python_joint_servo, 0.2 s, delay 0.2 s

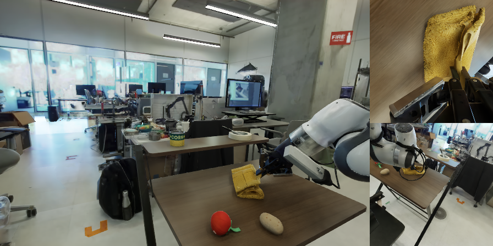R joints -25 57 16 -107 -45 199 63, 708 18 72, 58 27 -77, 41 72 56, 9. Camera 262 522 359, 90 -40 -18, -40 -92 3
arm.servo_j([-0.437, 0.992, 0.277, -1.870, -0.786, 3.465, 1.106])
arm.gripper.move(0.009)

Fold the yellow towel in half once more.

arm.servo_j([-0.563, 1.055, 0.362, -1.880, -0.881, 3.532, 1.091])
arm.gripper.move(0.000)
